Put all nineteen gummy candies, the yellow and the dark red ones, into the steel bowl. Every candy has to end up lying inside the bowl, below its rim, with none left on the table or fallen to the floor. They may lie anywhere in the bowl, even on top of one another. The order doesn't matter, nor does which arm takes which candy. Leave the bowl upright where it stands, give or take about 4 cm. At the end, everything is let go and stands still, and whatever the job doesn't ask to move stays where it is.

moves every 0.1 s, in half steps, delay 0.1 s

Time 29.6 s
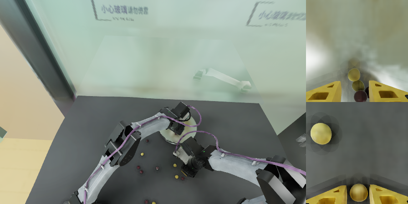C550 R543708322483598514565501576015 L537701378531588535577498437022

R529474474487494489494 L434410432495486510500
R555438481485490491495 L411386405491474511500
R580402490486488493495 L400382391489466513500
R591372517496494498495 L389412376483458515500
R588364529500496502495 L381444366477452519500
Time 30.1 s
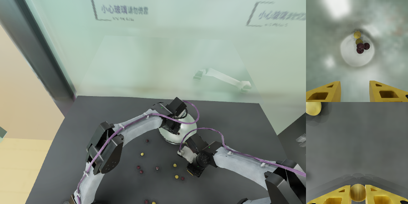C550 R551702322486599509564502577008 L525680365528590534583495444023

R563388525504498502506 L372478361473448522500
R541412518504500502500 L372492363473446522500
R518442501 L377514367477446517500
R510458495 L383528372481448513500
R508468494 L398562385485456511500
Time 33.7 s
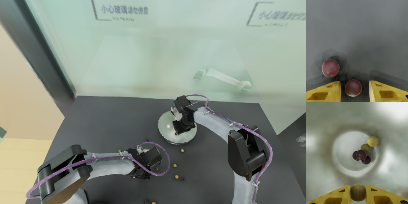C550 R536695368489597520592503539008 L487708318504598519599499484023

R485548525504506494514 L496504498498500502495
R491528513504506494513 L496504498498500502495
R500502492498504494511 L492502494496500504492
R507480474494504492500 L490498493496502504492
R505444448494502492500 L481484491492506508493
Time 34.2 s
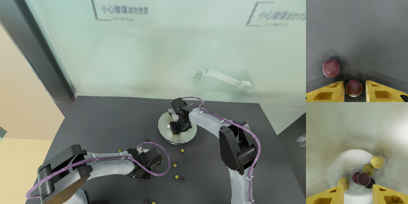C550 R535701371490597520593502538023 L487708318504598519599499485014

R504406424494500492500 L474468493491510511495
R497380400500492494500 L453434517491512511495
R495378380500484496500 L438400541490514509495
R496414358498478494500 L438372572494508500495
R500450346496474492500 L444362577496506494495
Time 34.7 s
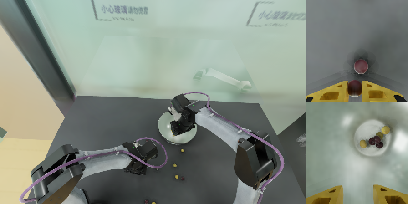C550 R532680358486597522590503544023 L480701323498598518599504484008

R495492340496472492500 L465386554498506492506
R491514344498472494500 L486408531499504490500
R484546359502474498500 L498440504498506492500
R479568375506478502500 L504458494496506492500
R481598409506488504500 L504468492496506494500
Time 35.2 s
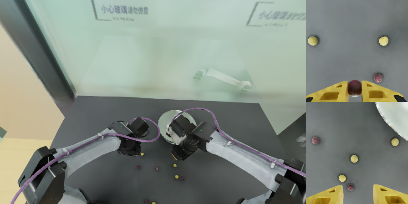C550 R530678326483597517578503563023 L475686335500598521599503487008

R483614439506494504500 L504468494498506492500
R494598468506502498500 L506468498500506492500
R503578482504502494500 L508468498499506490500
R500546498506504496500 L506472500500504492500
R502534504504504496500 L504482500
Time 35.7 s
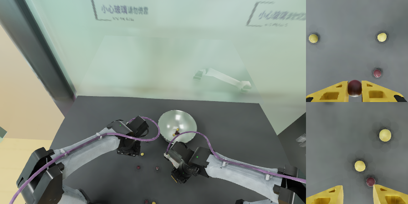C550 R530695312483598513573504569023 L475683334502598520599501485008

R504524504504504494500 L500494498
R504522504504504494500
R506524502502504492500
R508522502502504492500
R508520500502504494500
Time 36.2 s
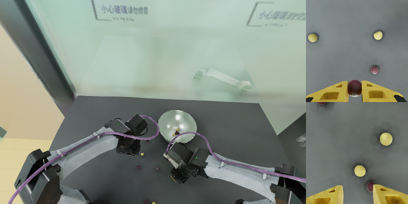C550 R530696313483598514573503568023 L475682334503598519599500484008

R506512498
R502506500
hold
hold
hold
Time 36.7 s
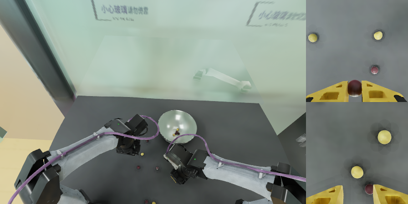C550 R530698313485598515574501567023 L475682334503598519599500484008

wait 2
L513498511
L525494519
R498498500 L567484548508512498500
R494498502502500502500 L602482571512524497500
R490508507 L633486587518538495500
R486518509504500506500 L647490594526550493500
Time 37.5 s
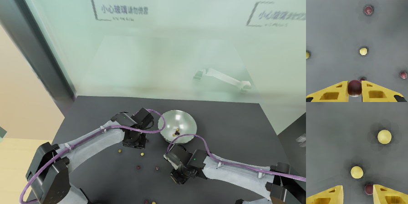C550 R530698313485598515574501567023 L485677342507597523598498479008

R488534507504500504500 L652500600531556488500
R492544504 L654508602535558486500
R492538504 L651526596533554486500
R494532504502500502500 L649538592531550488500
R494518504 L651564586523542489500
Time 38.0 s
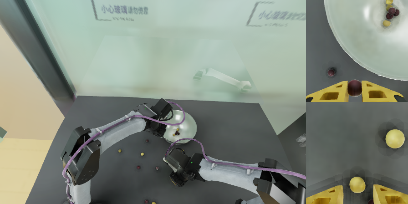C550 R531706312486598515574500567023 L509678361521592534587499451008

R494514504 L651586582517532489500
R498508502502500500500 L640608570510522491500
R498506500 L627622559506514494500
R498506500 L596600539504508494500
R500506500 L571576524504506494500
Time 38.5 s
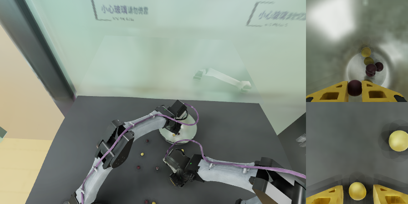C550 R531708312486598515574500567023 L531696376527589536580501439008

R500506500500500500495 L547542509504506494514
R500506500500500500495 L536522506504504494514
R506504498498500498492 L518494497502504496511
R512502493498500496492 L501474488500502498500
R522486491494496492492 L474442469
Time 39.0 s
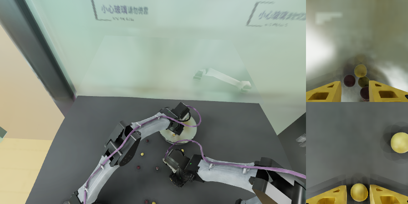C550 R530708312485598515574500567015 L535701378527589536579501439022

R532472490491492488494 L451408451498502500500
R555438511491488488495 L426382430498500500500
R574404530489486489495 L414374425500498498500
R573372560494490498495 L395406416496496500500
R566362566498492504495 L383438412492494504500
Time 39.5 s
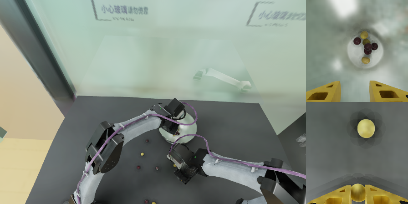C550 R538701317491599514574498567008 L523682367527589536579500439023

R543384548500494506506 L381476412492492504500
R520406527502496508500 L383496414492492502500
R504440504498492506500 L394530422496492498500
R500458494498492506500 L406552435502494494500
R501468490496494504500 L435588455504496492500
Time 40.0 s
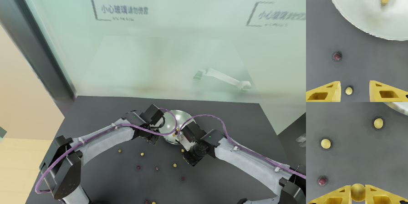C550 R543686328489598518576497565008 L497677349522591534582501443023

R500470492498494506500 L461608474505498490500
R500468494498494506500 L483598487502498494500
R498468496500494508500 L493578488500500496500
R498472498500496506500 L510538503502500494500
R498482498 L512526505
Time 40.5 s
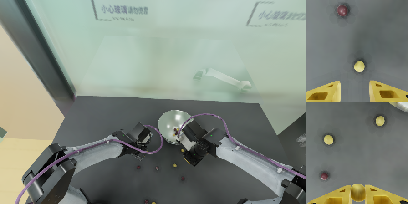C550 R544684327487598516575499567008 L485695340519593531584501445023

R500494498 L510520503
L508522502
L506524500
L506524498
L504520498
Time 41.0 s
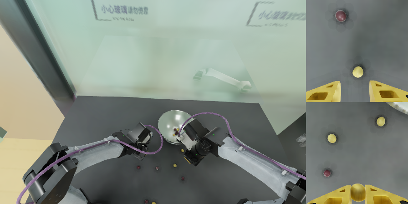C550 R544682327486598516574500567008 L486696341521592533583501445023

L502512498
L504504500
hold
hold
hold
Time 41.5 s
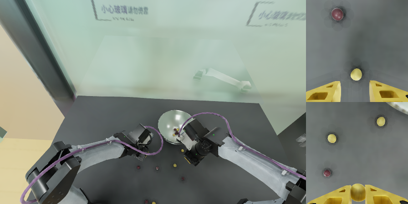C550 R544682327486598516574500568008 L487698341522592532583500445023

hold
R497496514500502500500 L500500500500500500500
R495490526500504500500 L502498504502500498500
R486484569502522500500 L506508506504500498500
R480486603500536500500 L511518509506500496500
R471506634500550502500 L508532508
R470524646500560502500 L508542506
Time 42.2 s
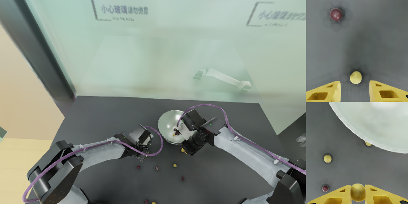C550 R540678339485597519580500560008 L487700342522592533583500445023

R472560650502552502500 L506538504502500498500
R472588654506542500500 L504530504
R479610631508526498500 L506516504502500498500
R482618613508512498500 L504512502
R488594577506506498500 L504506502502500500500
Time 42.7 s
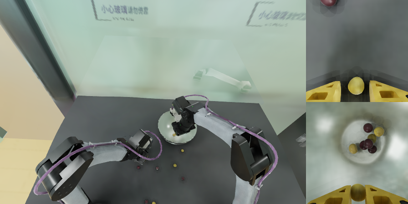C550 R535692365490597520592502539008 L487708341522592532583500445023

R493570554506504498500 L502506498
R496540530506502498514 L500506496
R499524518504502496514 L496506496
R502498498500502496511 L496506496498500504495
R503478480494502494500 L496508494498500504495
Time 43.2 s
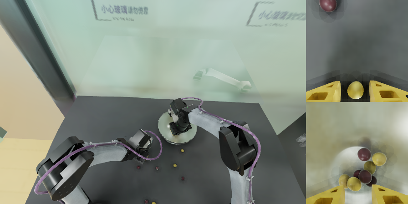C550 R534701371490598520593501538021 L487708342523592533583499445022

R504440460496508494500 L492506492496500504492
R501404446500514494500 L489504489494500506492
R496378428514530499500 L483492483490504509493
R487370415524544503500 L477480477487506511494
R486410387530556506500 L457442488485510511495
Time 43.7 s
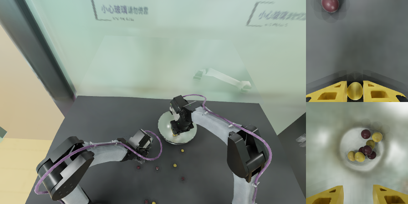C550 R533687364491597523595501531023 L487708342522592533583500445009

R489458370529562508500 L440408499485512511495
R489522368525558509500 L434372530494508504495
R478552385527552513500 L443350551504506496495
R479582413523536511500 L464370546510506493506
R480596433519522509500 L480394535510504493500
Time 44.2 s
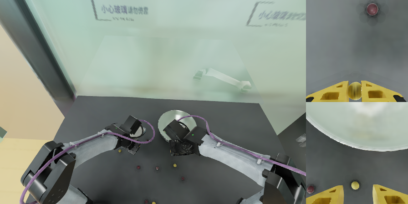C550 R530684334495594535600501509023 L476693348518594529585500447007

R492580466512514503500 L495432512506506496500
R501560484508508498500 L498450502506506498500
R498530504510506499500 L498458500506506498500
R502524504508504498500 L500460502506506496500
R504522502506504496500 L500458504508506496500
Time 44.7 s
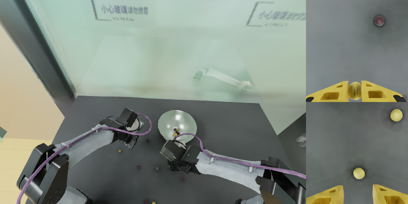C550 R529695326496593537600502505023 L475687350519594530585500447007

R506520502506504494500 L502458506508506496500
R506518502506504494500 L502460508508504496500
R506518502506504494500 L502472508506502496500
R506516500504504494500 L500490502
R504510502
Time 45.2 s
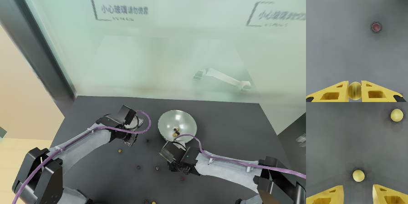C550 R529697326497592538600501504023 L475682351522592533583500445007

R502504502
hold
hold
hold
hold
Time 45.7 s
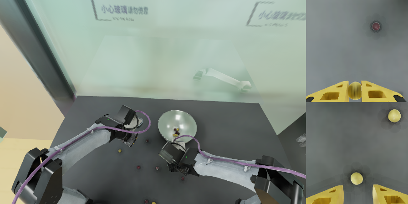C550 R530698326499592540600500503023 L475682351522592532583500445007

R498500500500498502500 L514498505498496502500
R496500502 L527494513498494502500
R490510505502498504500 L572484534500496500500
R486518507504498508500 L611484550502498500500
R488534505502498506500 L642494562504500500500
R490544503 L650502566508502500500
R492538502502498502500 L648520568508500500500
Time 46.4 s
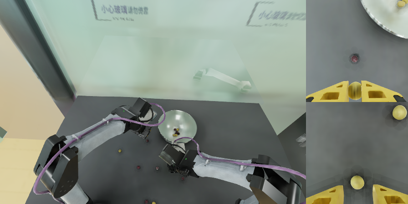C550 R529702326498591540600501503023 L495676359528590533580497441007

R494532502 L648536570510500499500
R494520502500498502500 L644566570508498500500
R494514502 L644590572510496499500
R496508502 L630616565508492500500
R500506500 L619632560508492502500
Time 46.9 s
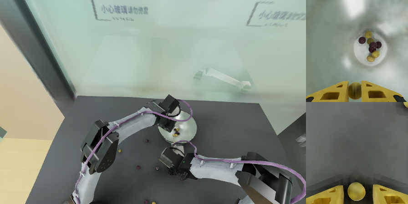C550 R529708326498591540600500503023 L524685372531589534577497436007

R500506498 L585612543508492502500
R502506498 L558586533508492502500
R502506496496498498495 L529550518508492502515
R504506496496498498495 L519524517508492500515
R506504494496498496492 L502492506506494502511
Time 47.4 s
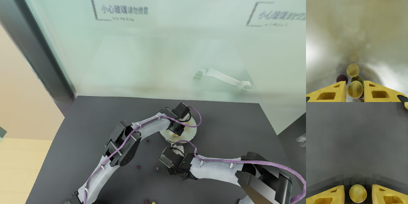C550 R529708326498591541600501503020 L536701377530589534577498436016

R509500489494498494492 L488466499504496502500
R517488487492496492493 L464420494510494497500
R523474483489494489495 L443372489516494493500
R545438485487492489495 L411344481527488482500
R564402491485490489495 L389342486539482474500
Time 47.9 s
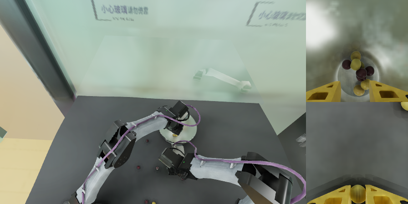C550 R531708325500592540600498504008 L532692374531588535578498437023

R569370510492494496495 L373398481541478474500
R565358522498496502495 L377442487543478474500
R543382520502496506506 L393498490539480478500
R523408515502498506500 L410530495535482480500
R508440504 L434562502529486486500
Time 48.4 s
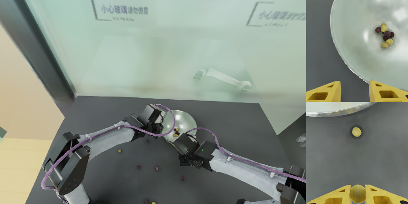C550 R541688330500591540600499502008 L504679363537577551583497445023

R502458500 L450582507524490491500
R502468498 L466578508516492497500
R502468500 L476568505508494502500
R500468502502496506500 L491542513508494502500
R498468502502496506500 L495530512508496502500
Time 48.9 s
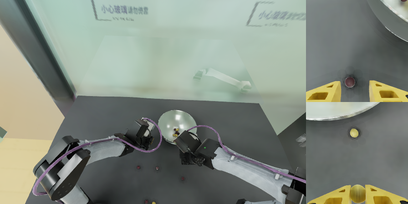C550 R542686330501592539600498503008 L494694359536575555585497448023

R498470504502498506500 L495520512508496502500
R496480502 L493516510506496504500
R500492500 L490520509504494504500
L490522507504494504500
L490520505502496504500
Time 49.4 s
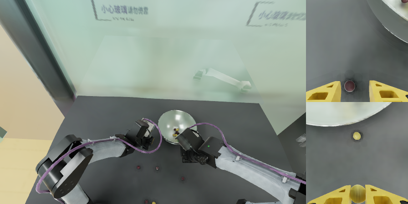C550 R542682330498592540600501504008 L495696360537574557585498448023

L492510504
L496500506
L498496504
hold
hold
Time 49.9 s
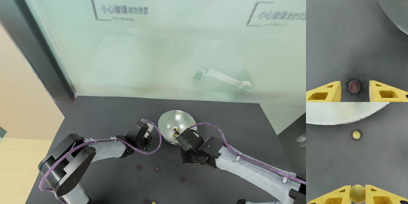C550 R542682330498592540600501504008 L494697361535574558586499449023

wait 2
R496494506498492498500 L504508502502500498500
R495488512494484496500 L506514506506500496500
R483482547488466495500 L506532506
R470482578480450493500 L504544504
R466512610473440491500 L504542502502500500500
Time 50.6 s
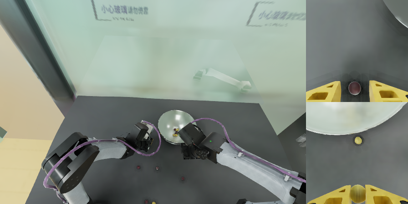C550 R541678335495592538599501511008 L494701361535573559586499449023

R463540620469434492500 L504532502
R463578624476446493500 L504520502502500500500
R461604624482460497500 L504516500
R466620604488476501500 L504510500
R467622596496488502500 L502510496498500502500
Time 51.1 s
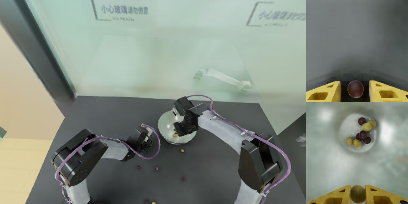C550 R537686362491597524594500535008 L493707361535573559586500450023

R474596568500494504500 L502510494
R479572547500496504500 L500510494
R483544525500498504514 L500512492496500502495
R489530513498498502514 L500512492496500502495
R493506490494500498511 L499510490494502504492
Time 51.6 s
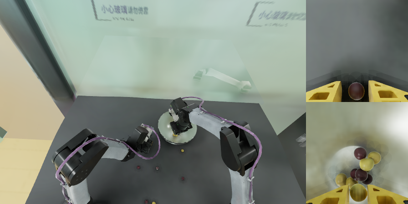C550 R535700371492597521593500537016 L493707362534572560587500450020

R496484472492504496500 L497510486492502504492
R491448446490506495500 L491500482490504505493
R486414421490508495500 L485490477486508507495
R466380396496508498500 L452466473484512509495
R453368380502508500500 L424442472484516507495
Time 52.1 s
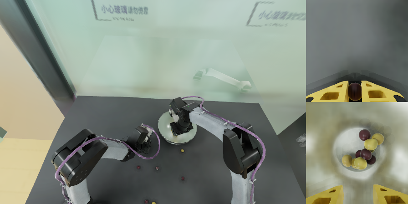C550 R534693365493598517593500536023 L492707361533574559586502450007

R448392363502508500500 L395418480490514503495
R450424353500510498500 L385410480492514498495
R451466342496512496500 L391414480494512496506
R453496336494514494500 L399420482494510494500
R451520336494514494500 L433428490498508494500
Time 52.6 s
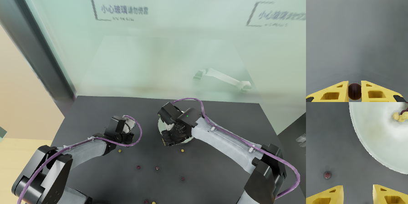C550 R519671338487597522592503539023 L468692363530576558588503452007

R449530341496514496500 L464426500504506492500
R447544345498514498500 L498436504508508492500
R446554349500514502500 L512444505507510490500
R442566355500514504500 L514454503508508492500
R436574363502514508500 L512456503508508492500
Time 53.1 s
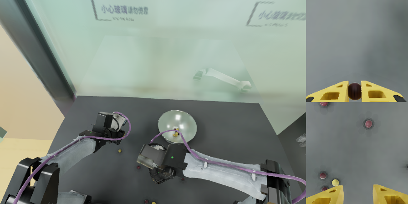C550 R508677303489598517591503542023 L459687362529577557588502453007

R437590377502512506500 L512456505508506492500
R444612385502508502500 L514454507507506490500
R470614422504506492500 L512458507508506492500
R493600454503504488500 L508474504506504494500
R501564486506504492500 L504492498
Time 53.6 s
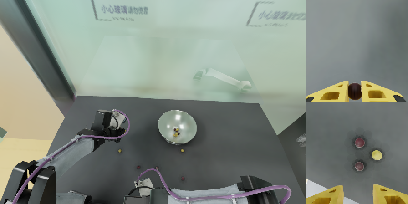C550 R498691278487598515589504545023 L461682363533574559587501450007

R504544500506506496500 L500502496
R504532502506506496500 L498504498
R506532504506504494500
R508530504506504494500
R510530503506504494500
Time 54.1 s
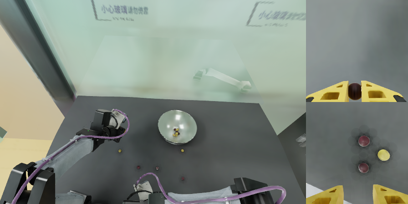C550 R497695277487598516590505544023 L461681363534574559586500450007

R510528501504504494500
R506518500504502496500
R500508498
hold
hold
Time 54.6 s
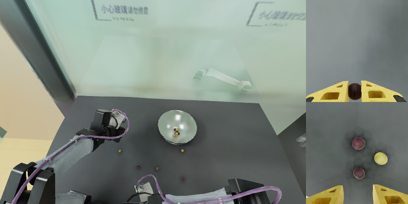C550 R498698277490598518590501543023 L461681363534574559586500450007

hold
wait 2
R498512498498498502500 L510504503498494502500
R492524496498498504500 L522506507496490502500
R492538494 L563504511490490507500
R492546494 L599502517484492509500
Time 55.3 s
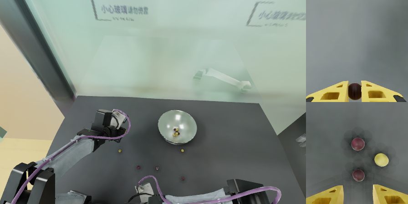C550 R499701277490598519591501542023 L463681362533574558587501450007

R494542494498498502500 L629496523479498513500
R496534494 L635498521473500518500
R494522494498498502500 L635506523471500520500
R496514496 L635516519469502522500
R498510496498500500500 L635534519473500522500
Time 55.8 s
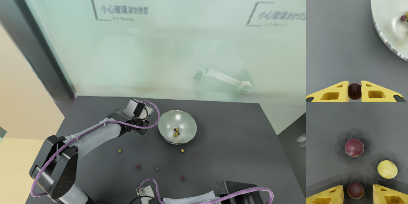C550 R499708277491598519590500543023 L494676369535581548581499442007

R500510496 L637548521475500521500
R500510496 L637578523481498519500
R500510496 L636602527487496517500
R502510496498500498495 L617628524493492512500
R502510496498500498495 L605638524498492508500
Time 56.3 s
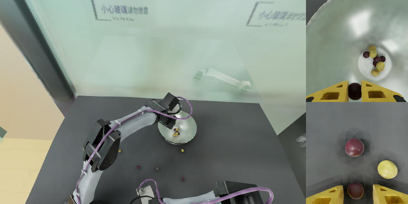C550 R499708277491598519590500543022 L526684376534586538577498436007

R506506498498498496492 L569616514498492506500
R510502497498498494492 L549586515502492504500
R516488503498496492493 L525546511504492502515
R520474507497492490494 L517522511506492502515
R534448540497488488495 L500494500502494504512
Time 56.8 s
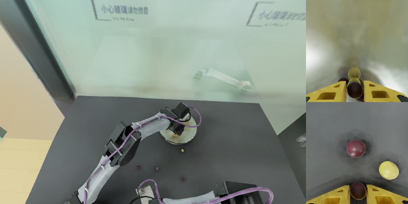C550 R499708277490598520590500543009 L537701378530589535577499436016

R548420571495484488495 L485474491498496504500
R560394607495488490495 L455442474496496506500
R559376623496488498495 L430406462494494508500
R550374615496488502495 L399378449492490508500
R546380608496490502506 L379370449490484509500
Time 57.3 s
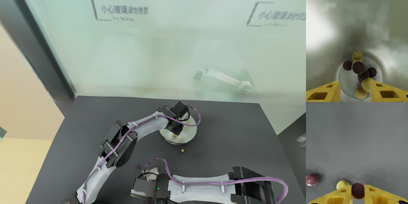C550 R507698295495598519590496543006 L532694374529590534578499437023

R528394577498492506500 L356400440485478513500
R515406547498496508500 L348432432479476515500
R507426516498494508500 L342466425475474517500
R504440502498494508500 L342482423473472518500
R506450496498494506500 L342496425475472515500
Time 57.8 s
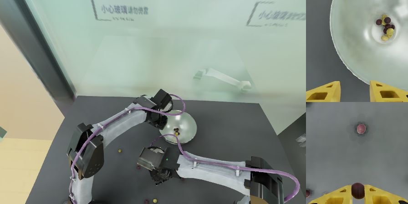C550 R510687309494598519591497541006 L506672366522592533584499446023

R506452498498494506500 L346506426477472511500
R504452498500494508500 L350528430478476509500
R502452500500494508500 L356542436482478509500
R500456502500496508500 L371568449486482507500
R500472502 L386586460492486504500
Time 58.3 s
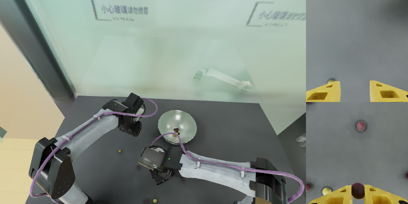C550 R511684309492598519590499543006 L474673354511596526593499463023

R504492500 L414606473498492502500
R504504498 L437618481500496500500
R502504498 L465600482498498500500
L481576483494500500500
L496542492
